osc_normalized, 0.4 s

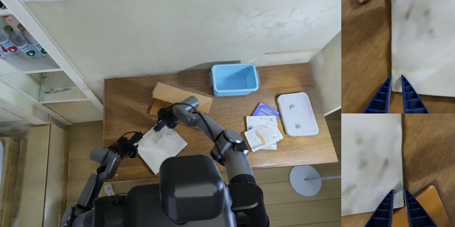R 439 48 24, 3 45 -89, 74 59 32, 18. L 326 195 21, 39 -36 -85, -78 -62 -9, 17. Camera 61 15 1290, 32 -2 -95, -9 -100 -1

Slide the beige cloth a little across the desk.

[-0.004, 0.003, -0.017, 0.013, 0.000, -0.007, 1.00, -0.014, 0.003, -0.017, 0.000, 0.007, 0.001, 1.00]
